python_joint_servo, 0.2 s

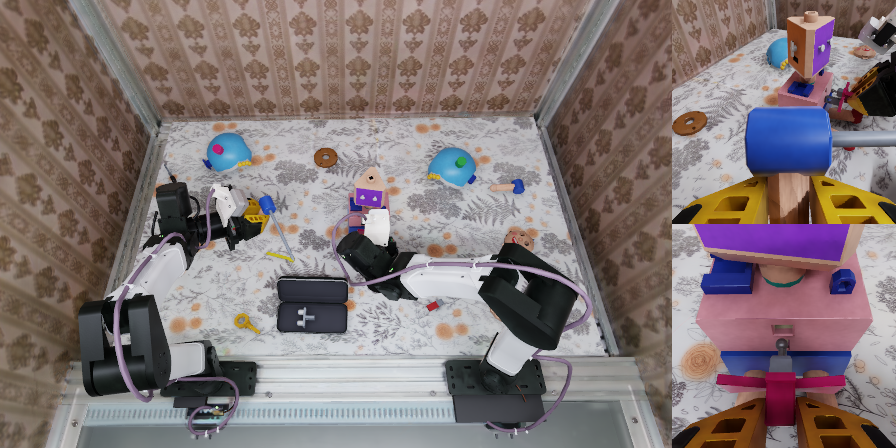R joints 55 95 46 -1 40 40, 301 -52 83, 80 4 -60, 4 -100 -2, 14. L joints 6 75 37 0 65 37, 311 186 185, 42 -86 -27, -90 -44 -1, 18. Camera -154 6 958, 49 2 -87, 0 -100 -3
right.servo_j([0.967, 1.661, 0.801, -0.015, 0.695, 0.693])
right.gripper.move(0.014)
left.servo_j([0.099, 1.305, 0.647, -0.004, 1.127, 0.643])
left.gripper.move(0.018)

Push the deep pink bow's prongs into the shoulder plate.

right.servo_j([0.967, 1.670, 0.799, -0.017, 0.693, 0.691])
right.gripper.move(0.000)
left.gripper.move(0.000)
